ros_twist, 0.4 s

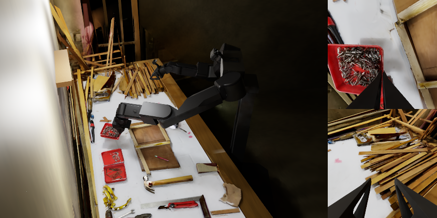R 528 -419 146, 81 -7 -58, -8 -100 0, 53. L 613 199 91, 21 -13 -97, -98 -4 -21, 2. Camera 153 1562 1228, 12 -82 -56, -99 -14 0

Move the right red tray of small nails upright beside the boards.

right_twist: {linear: {x: 0.000, y: 0.000, z: 0.000}, angular: {x: 0.00, y: 0.00, z: 0.00}}
right_gripper: {position: 0.053}
left_twist: {linear: {x: -0.051, y: -0.132, z: 0.003}, angular: {x: 0.02, y: 0.05, z: 0.12}}
left_gripper: {position: 0.000}
